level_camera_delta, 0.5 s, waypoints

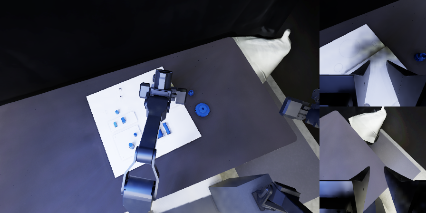R 487 611 240, 19 82 54, 94 0 -34, 28. L 21 742 387, 11 77 63, 99 0 -17, 30. Camera 799, 0 92 39, 100 0 0

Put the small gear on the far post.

R500500500500500500501 L625510508510521497501
